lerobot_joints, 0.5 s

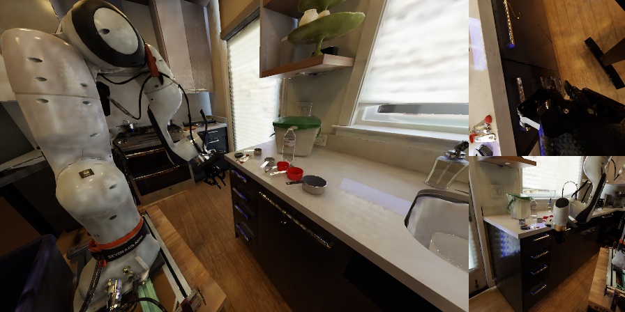R joints 5 7 8 -149 -66 145 14, 428 27 -70, 21 -48 -85, -79 43 -44, 28. Camera 54 -466 379, 64 65 -41, 69 -72 -7
{"j1.pos": 4.8, "j2.pos": 7.1, "j3.pos": 8.1, "j4.pos": -149.2, "j5.pos": -65.8, "j6.pos": 145.4, "j7.pos": 14.4, "grip.pos": 32}

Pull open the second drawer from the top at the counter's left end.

{"j1.pos": 6.6, "j2.pos": 28.0, "j3.pos": 6.8, "j4.pos": -129.9, "j5.pos": -94.1, "j6.pos": 155.1, "j7.pos": 28.0, "grip.pos": 32}
